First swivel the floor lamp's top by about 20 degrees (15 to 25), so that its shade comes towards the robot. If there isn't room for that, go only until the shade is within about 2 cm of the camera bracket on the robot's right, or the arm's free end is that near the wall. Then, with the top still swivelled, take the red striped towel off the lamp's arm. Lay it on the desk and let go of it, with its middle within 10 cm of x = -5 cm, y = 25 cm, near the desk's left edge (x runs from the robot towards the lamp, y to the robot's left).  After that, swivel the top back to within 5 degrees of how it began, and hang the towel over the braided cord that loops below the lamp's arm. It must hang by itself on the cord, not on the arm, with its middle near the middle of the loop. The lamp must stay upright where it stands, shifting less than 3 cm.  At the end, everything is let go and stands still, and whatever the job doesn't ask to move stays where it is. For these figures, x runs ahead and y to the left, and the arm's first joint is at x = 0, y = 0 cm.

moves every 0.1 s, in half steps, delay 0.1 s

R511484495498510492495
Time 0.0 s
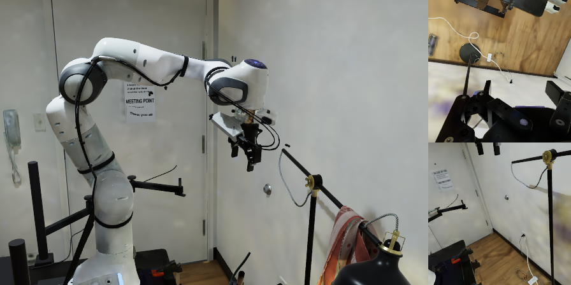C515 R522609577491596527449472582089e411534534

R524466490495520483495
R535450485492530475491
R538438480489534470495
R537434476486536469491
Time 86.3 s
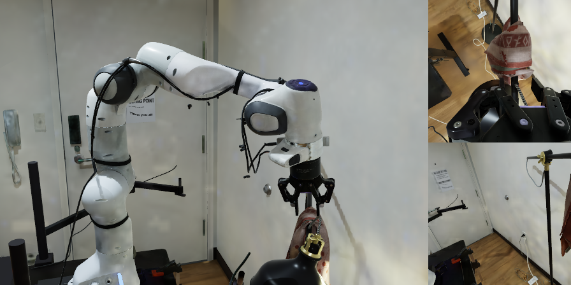C515 R561615501515597517596490474049e442535535

R488466577463490516500
R491480567469490514500
R487490567467490514500
R480496565465490515500
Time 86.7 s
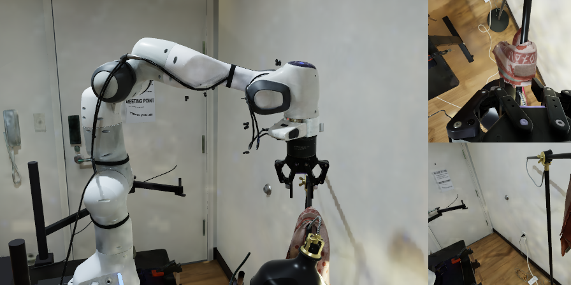C515 R558609512507600502598494480049e438534538

R483498553469492514500
R479506563470490511500
R476512566467488508500
R476514560471488507500
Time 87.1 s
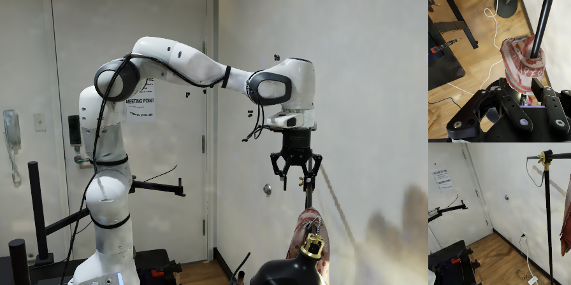C515 R555609522500599487599498486049e437533540

R474524564470486505500
R472530567470484503500
R472536565469484501500
R470546566466482500500
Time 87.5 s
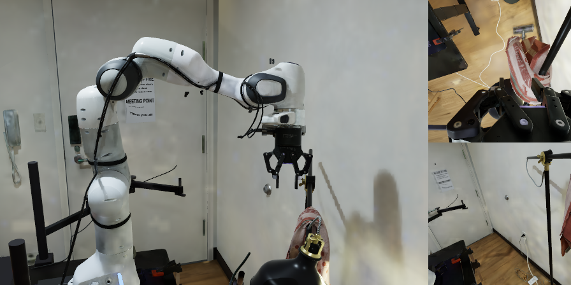C515 R551612533498596473600500492049e435533543

R471556561465482500500
R478552551468482499500
R484558538465482496510
R490564530461482495510
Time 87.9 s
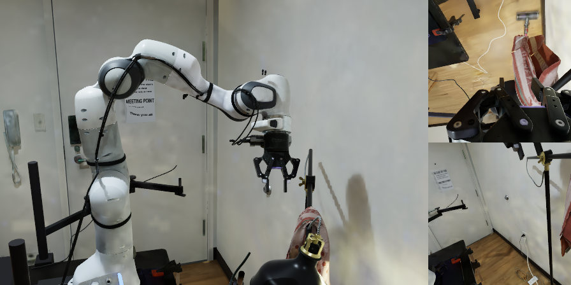C515 R546619543499590456600501500051e433533545

R496574520456480493518
R501586516456478493510
R511594509456478493518
R520596502456478494510
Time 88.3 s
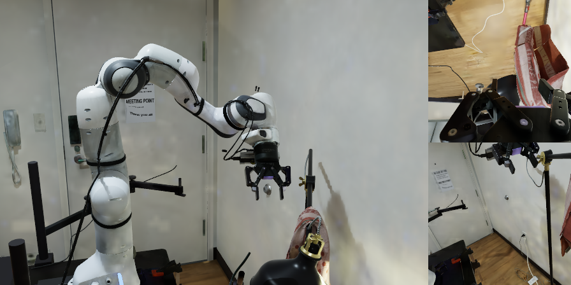C515 R542628544505577437600499507071e435533548

R534600494456482494511
R545602490456486494500
R542580493468492497500
R547572490468494499500
